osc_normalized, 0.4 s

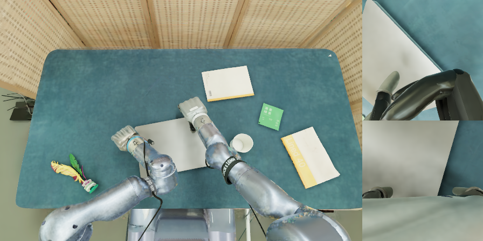R 517 -4 39, -29 19 -94, 88 45 -18, 90, tips -14 74 132, -27 154 143, -33 74 91, -46 78 77, -59 77 63. L 420 186 33, -6 -40 -91, 55 75 -37, 78, tips 8 90 122, 17 156 133, 34 86 85, 42 90 62, 55 91 47. Camera 344 14 721, 25 1 -97, 2 -100 -1

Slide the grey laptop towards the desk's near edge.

[-0.005, -0.001, -0.005, 0.000, 0.000, 0.000, -0.94, 0.000, 0.000, 0.000, 0.000, 0.000, 0.000, 0.000, 0.000, 0.000, 0.000, 0.000, 0.000, 0.000, 0.000, 0.000, 0.002, 0.000, -0.001, 0.003, 0.003, -0.003, -0.71, 0.000, 0.000, 0.000, 0.000, 0.000, 0.000, 0.000, 0.000, 0.000, 0.000, 0.000, 0.000, 0.000, 0.000, 0.000]
